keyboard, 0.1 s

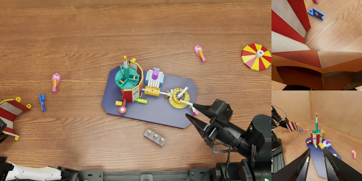R 160 631 158, -74 30 61, 64 0 77, 33. L -469 820 116, 29 87 41, 80 1 -60, 8. Camera 886, 0 94 33, 100 0 0

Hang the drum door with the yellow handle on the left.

R> a1 f3 w4 k1 L> r5 x8
